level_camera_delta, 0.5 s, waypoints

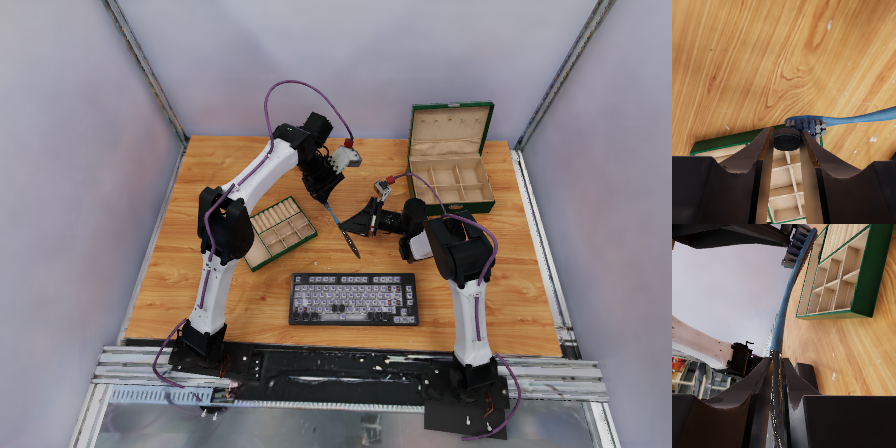R 0 858 508, -97 -3 25, 5 95 31, 9. L -55 836 587, 41 91 8, 38 -9 -92, 19. Camera 954, -2 86 51, 100 3 0

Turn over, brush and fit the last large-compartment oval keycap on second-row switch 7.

R500499502501501500491 L509496484480467495481
